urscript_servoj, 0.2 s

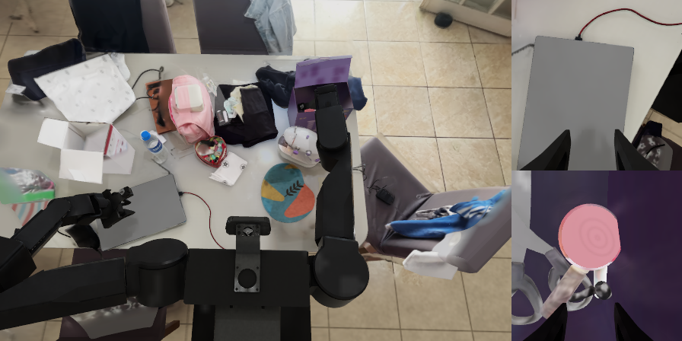R joints -75 7 109 -7 -2 54 -7, 667 -291 58, 31 -14 -94, 94 16 29, 38. L joints 33 -112 -64 119 60 -39 -19, 195 396 211, 21 -38 -90, -87 -49 1, 34. Camera 2 -17 1172, 32 0 -95, 2 -100 0
servoj([-1.3100, 0.1280, 1.9070, -0.1177, -0.0266, 0.9445, -0.1264]) # right
rq_move(157) # right
servoj([0.5708, -1.9517, -1.1217, 2.0765, 1.0509, -0.6836, -0.3233]) # left
rq_move(169) # left

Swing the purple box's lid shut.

servoj([-1.3376, 0.1715, 1.8853, -0.2072, -0.0643, 0.9643, -0.0592]) # right
rq_move(155) # right
rq_move(168) # left
